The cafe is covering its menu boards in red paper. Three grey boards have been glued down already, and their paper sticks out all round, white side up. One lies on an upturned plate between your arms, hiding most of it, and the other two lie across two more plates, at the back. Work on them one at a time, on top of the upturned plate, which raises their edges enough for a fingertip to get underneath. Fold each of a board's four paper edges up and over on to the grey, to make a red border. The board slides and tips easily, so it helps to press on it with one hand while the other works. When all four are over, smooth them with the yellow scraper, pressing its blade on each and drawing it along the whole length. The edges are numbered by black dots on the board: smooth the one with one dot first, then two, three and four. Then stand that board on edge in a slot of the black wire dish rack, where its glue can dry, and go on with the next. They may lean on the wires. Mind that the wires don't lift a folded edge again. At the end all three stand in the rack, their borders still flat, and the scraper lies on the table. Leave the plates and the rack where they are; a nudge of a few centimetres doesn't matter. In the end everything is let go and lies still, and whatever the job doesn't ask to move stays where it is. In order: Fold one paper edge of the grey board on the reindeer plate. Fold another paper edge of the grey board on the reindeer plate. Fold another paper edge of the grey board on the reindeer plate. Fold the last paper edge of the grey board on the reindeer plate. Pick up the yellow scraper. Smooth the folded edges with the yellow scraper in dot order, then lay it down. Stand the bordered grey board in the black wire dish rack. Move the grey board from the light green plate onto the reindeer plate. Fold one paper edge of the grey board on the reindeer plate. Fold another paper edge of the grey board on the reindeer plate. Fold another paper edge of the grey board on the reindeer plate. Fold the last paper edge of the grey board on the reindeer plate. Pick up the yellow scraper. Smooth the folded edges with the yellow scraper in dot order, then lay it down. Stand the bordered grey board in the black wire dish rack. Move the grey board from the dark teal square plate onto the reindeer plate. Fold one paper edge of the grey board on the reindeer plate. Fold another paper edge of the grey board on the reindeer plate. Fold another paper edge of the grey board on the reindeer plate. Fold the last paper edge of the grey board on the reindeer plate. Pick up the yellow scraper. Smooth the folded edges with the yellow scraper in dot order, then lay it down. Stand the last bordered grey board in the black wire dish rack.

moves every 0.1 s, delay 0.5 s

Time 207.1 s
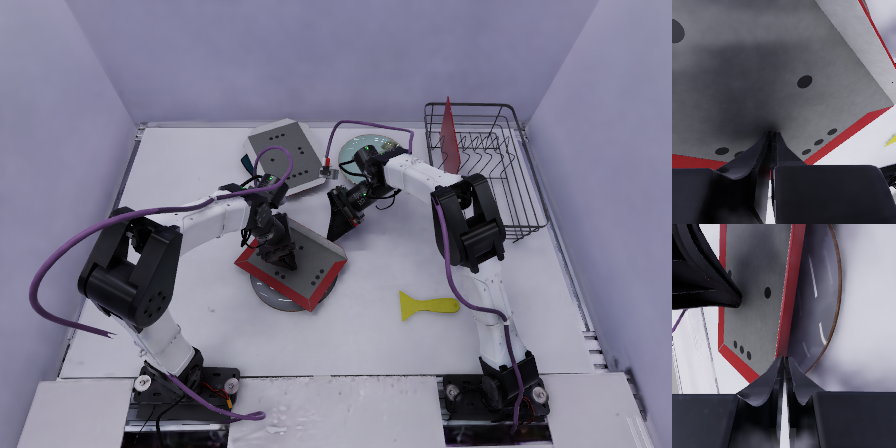C558 R497704369421551466522575562000 L480707354529595511592469522000

R503499494497500499500 L471528489495499517500
R503492494492501506500 L471528489495499517500
R502485494489502510500 L471528489495499517500
R503478492490501510500 L478521492496499513500
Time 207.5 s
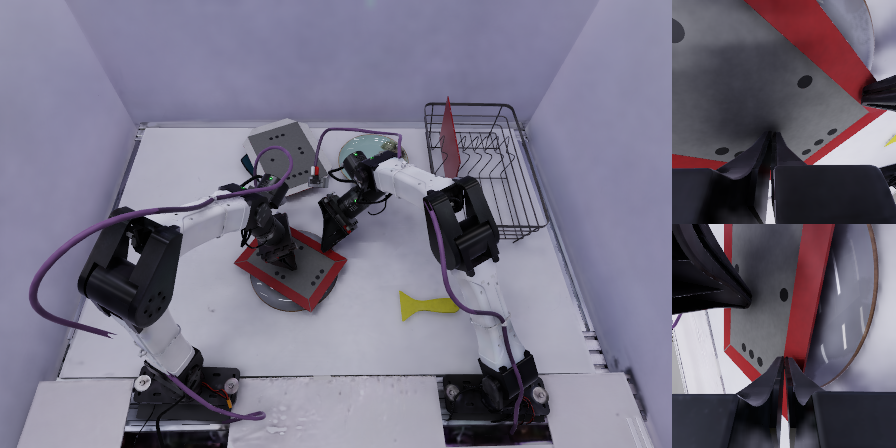C558 R494705364426555462523574563000 L480707354529595511592469522000

R506474492492501507500 L485514494497499509500
R508471492493500504500 L493508497499500505500
R508466491496500503500 L500501500500500500500
R515465489502497501500 L499486500
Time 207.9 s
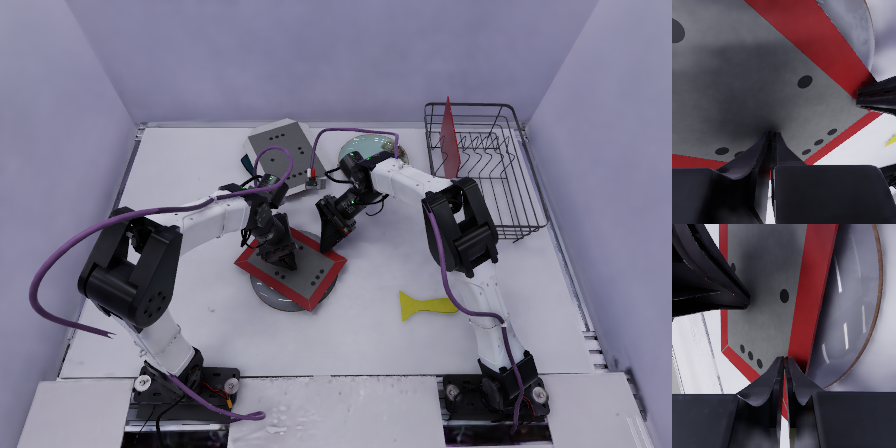C558 R494704363425555462522575563000 L480707354529595511592469522000

R522466487509495499500 L498472501
R526471486511494497500 L498464501
R536482481514492493500 L501456505505497499500
R544493477515491489500 L503456506509495497500
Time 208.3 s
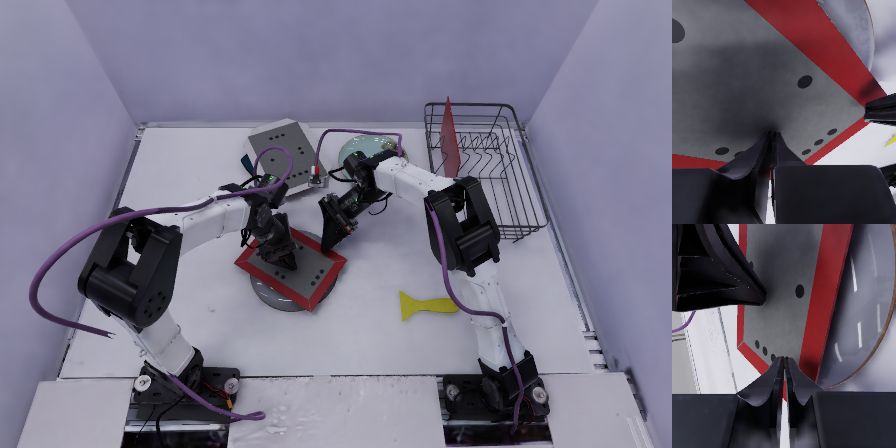C558 R495701362424551459522579557000 L480707354530595511592469522000

R539502479511493489500 L501467503507495498500
R541504479512492489500 L503477506511491497500
R543505479514491488500 L504486509513487495500
R538506481512493489500 L503491510513488496500
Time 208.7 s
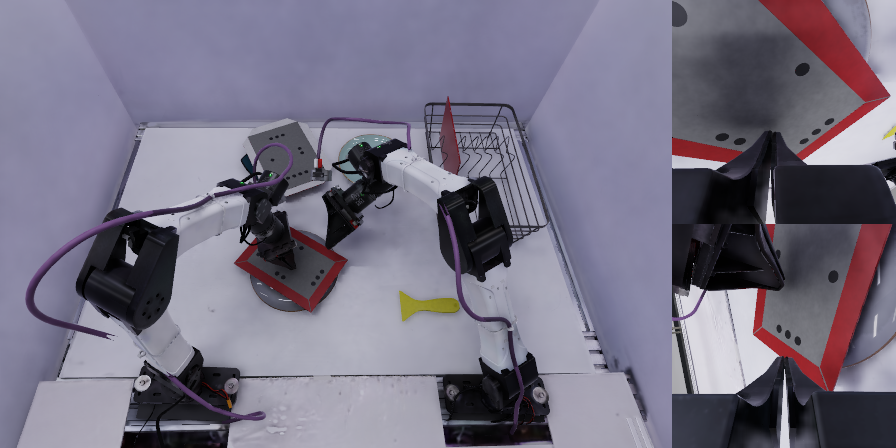C558 R499692360426555461518572567000 L480701354530595511592469522000

R541505480514492488500 L505491514516486494500
R542506480516491488500 L508489521520484493500
R537508482512493489500 L506492519518486494500
R534508484513492490500 L507489521519485493500
